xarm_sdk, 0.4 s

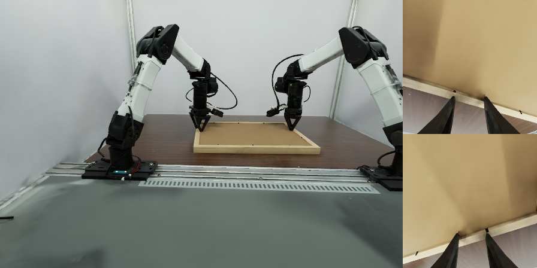R 380 -218 37, 2 -4 -100, 92 -38 3, 44. L 341 195 38, 0 3 -100, -91 -42 -1, 49. Camera -560 130 303, 95 6 -31, 6 -100 0
right.set_servo_cartesian([380.3, -217.6, 37.4, 178.1, 1.5, 67.5])
right.set_gripper_position(390)
left.set_servo_cartesian([340.7, 194.6, 37.8, -179.3, 1.6, -65.4])
left.set_gripper_position(437)

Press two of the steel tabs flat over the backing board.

right.set_servo_cartesian([373.9, -214.5, 26.4, 180.0, 1.4, 86.0])
right.set_gripper_position(391)
left.set_servo_cartesian([335.5, 190.5, 26.8, -180.3, 1.9, -82.0])
left.set_gripper_position(439)
